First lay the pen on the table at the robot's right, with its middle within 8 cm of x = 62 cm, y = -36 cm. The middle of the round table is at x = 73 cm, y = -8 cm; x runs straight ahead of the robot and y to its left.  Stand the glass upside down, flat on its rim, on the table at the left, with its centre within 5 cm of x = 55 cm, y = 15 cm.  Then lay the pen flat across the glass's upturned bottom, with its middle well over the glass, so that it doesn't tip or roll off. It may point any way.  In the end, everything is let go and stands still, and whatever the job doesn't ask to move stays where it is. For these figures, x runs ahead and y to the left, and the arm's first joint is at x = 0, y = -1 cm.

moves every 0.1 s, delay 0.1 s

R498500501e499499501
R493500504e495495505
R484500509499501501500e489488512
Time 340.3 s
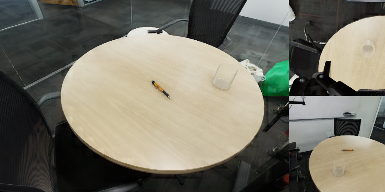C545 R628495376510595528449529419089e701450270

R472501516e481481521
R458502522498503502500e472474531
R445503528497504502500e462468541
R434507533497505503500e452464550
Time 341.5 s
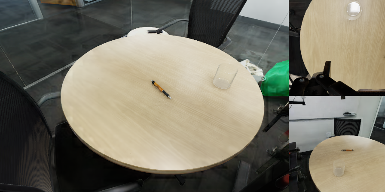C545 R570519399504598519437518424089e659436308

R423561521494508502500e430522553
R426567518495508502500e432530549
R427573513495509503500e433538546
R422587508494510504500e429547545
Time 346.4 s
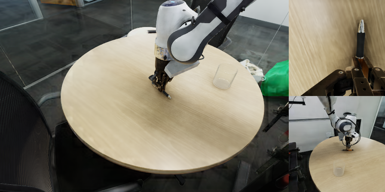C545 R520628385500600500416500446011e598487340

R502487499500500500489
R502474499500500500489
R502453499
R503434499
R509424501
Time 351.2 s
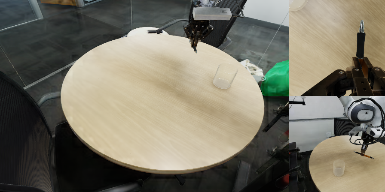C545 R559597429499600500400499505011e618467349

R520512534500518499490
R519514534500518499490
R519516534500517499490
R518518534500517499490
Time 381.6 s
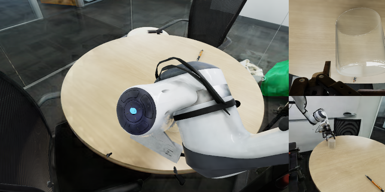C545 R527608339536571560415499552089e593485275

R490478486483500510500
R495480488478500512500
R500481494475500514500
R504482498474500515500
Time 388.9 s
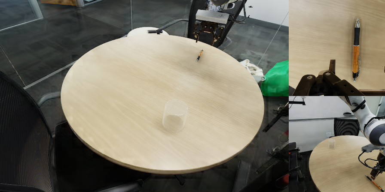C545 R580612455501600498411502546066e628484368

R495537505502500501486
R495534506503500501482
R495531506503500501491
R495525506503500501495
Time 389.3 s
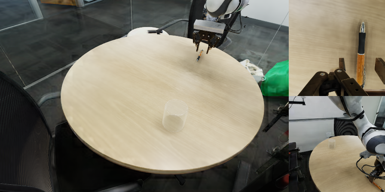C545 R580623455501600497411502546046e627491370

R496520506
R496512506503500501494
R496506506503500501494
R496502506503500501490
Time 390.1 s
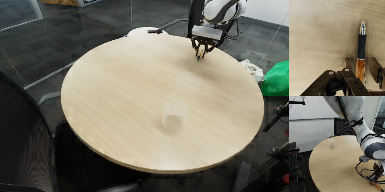C545 R579627456500600499411500546029e626495371

R500501501501500500495
R501501500500500500471
R502500500500500500476
R502500500500500500477
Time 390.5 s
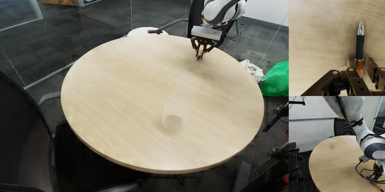C545 R578628456500600500411500546014e626495371

R502500500500500500486
R501489500500500500489
R500478499500500500489
R500460499500500500489
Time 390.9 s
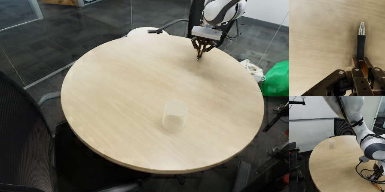C545 R579627457500600500411500546011e626494371

R501443498
R502432493
R505426486497500498490
R504429478496500498490
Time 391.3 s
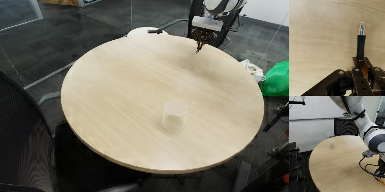C545 R577613460498600503411497546011e627487368

R502433471496500498490
R500448464497500498490
R498461459497500498490
R501476464497500498490
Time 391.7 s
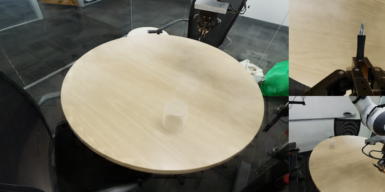C545 R574596457499600503411497545011e628477364

R505486471497501498490
R508492480497501498490
R510494486497501499490
R509494488
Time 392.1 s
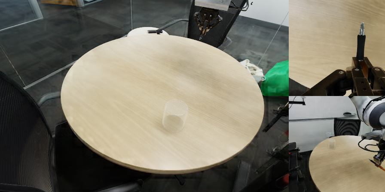C545 R574595452499600502411499545011e629472361

R507493489
R505493490
R503494492
R502496495
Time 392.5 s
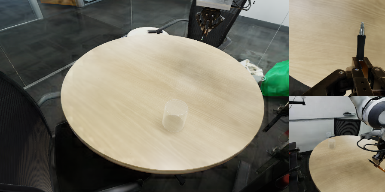C545 R576593450500600500411500546011e629471360

R500499497
hold
R498502501
R498502501
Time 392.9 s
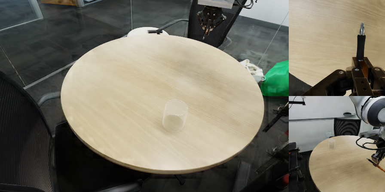C545 R576593449501600500411501546011e630469359

R497501502
R497501501
R497501502
R498501502
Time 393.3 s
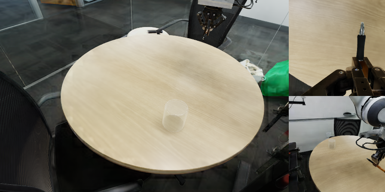C545 R576593449500600500411500546011e630469359

R498501502
R499501502
R491501495e496501498
R469501476e488496490
R440501446e477490477
R413501408e466483461
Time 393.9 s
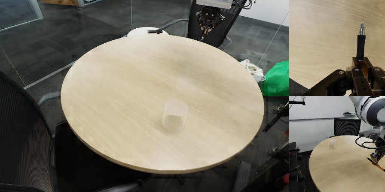C545 R570593445499600498411500546011e627469357

R430500421e471483464
R425496397e471476452
R429494375503500499490e475470442
R454494403503501500490e484473453
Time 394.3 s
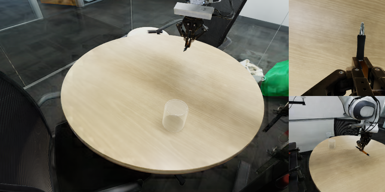C545 R543594414500600497411501545011e618466347

R454493380503500500490e486470443
R463493367503501500490e491469438
R479494400503501500490e497474452
R484494389503501501490e500474448
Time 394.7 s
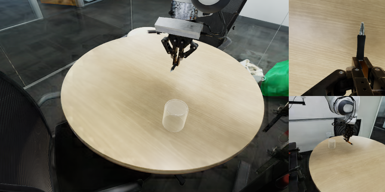C545 R528594375501600497411502545011e613460332

R493494395503501501490e505475451
R500494401503501501490e508476454
R505494424503500501490e509480463
R508493458503500502490e510485476
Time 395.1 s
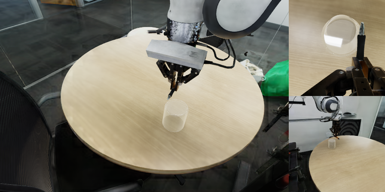C545 R524594343502600497411503545011e612456320

R509493488503501502490
R509494505503501502490
R507495509503501502490
R504496506502500502490
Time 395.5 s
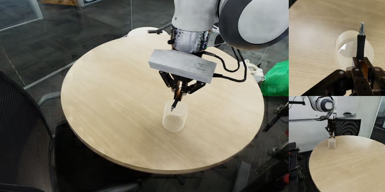C545 R526594339502600498411503546011e613454317

R503496503
R503496501
R502497500
R501498500
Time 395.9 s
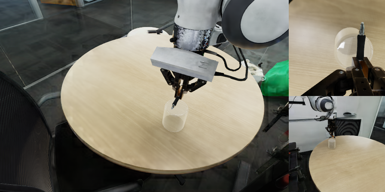C545 R527593340500600499411501546011e614453316

hold
hold
hold
hold
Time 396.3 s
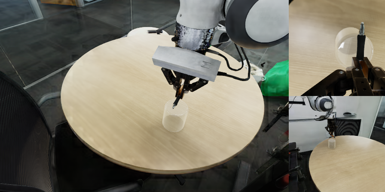C545 R527592340500600500411500546011e614453316

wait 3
R499509501
R499517501
R499524501
R499527501
R499526501
R498520501
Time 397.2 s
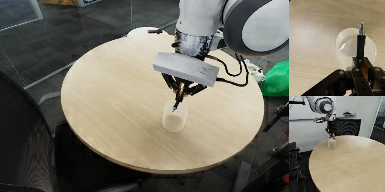C545 R528598340500600500411500546011e612454316

R497517502
R496514502
R496514502
R496514502
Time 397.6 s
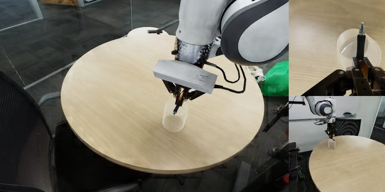C545 R528601339500600500411500546011e610456317

R495515502
R495513502
R495511502
R494508502
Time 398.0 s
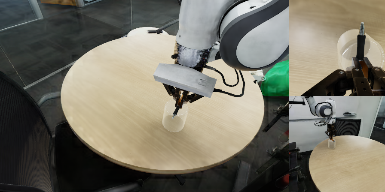C545 R528604339500600500411500546011e609457317

R494506503
R494505503
R494505503
R495505502
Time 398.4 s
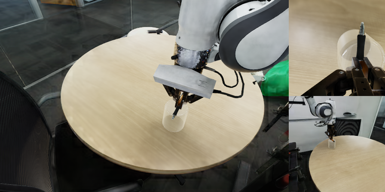C545 R528604340500600500411500546011e608458317

R496504502
R498503501
hold
hold
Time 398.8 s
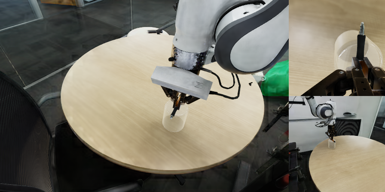C545 R527606340500600500411500545011e607459318

R501498500
R501498500
R501498500
R501498500
R502498500
R502498500
R502498500
R502498499
R502498499500500500515
R502498499500500500515
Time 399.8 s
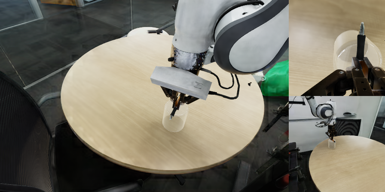C545 R526606340500600500411500545011e607459318

R502498499500500500529
R502498499500500500520
R502490499500500500523
R502482499500500500514
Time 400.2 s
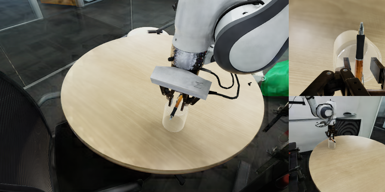C545 R526605340500600500411500545040e608459318

R503468499500500499540
R504457498500500499532
R505449498500501499537
R506446497500501499531
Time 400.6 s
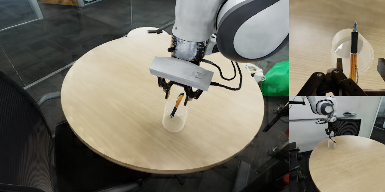C545 R525595341499600500411499545067e612455316

R507453497500501499522
R508461496500501499513
R507477496
R507490496
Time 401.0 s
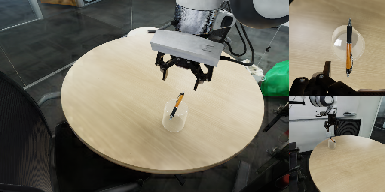C545 R525582341499600501411499545089e619449315

R505499497
R504503497
R503503497
R502502497
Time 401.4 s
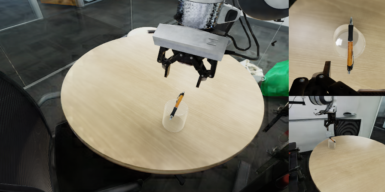C545 R526581341499600500411499545089e620448314

R502502498
R501501498
hold
hold
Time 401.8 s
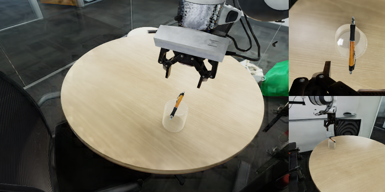C545 R527581340500600500411500545089e620448314

hold
hold
hold
hold
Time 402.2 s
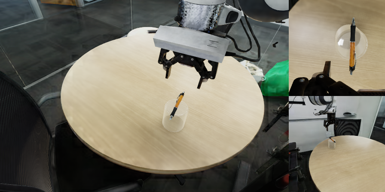C545 R527581340500600500411500546089e620448314

hold
hold
hold
hold
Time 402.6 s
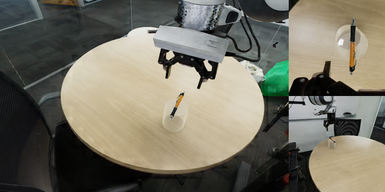C545 R527581340500600500411500546089e620448314

hold
hold
hold
hold
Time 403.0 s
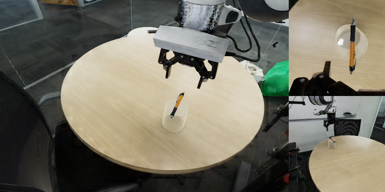C545 R527581340500600500411500546089e620448314

hold
hold
hold
hold
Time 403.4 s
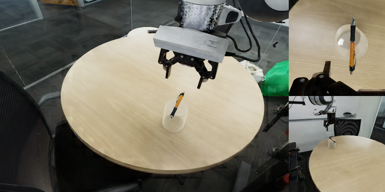C545 R527581340500600500411500546089e620448314

done
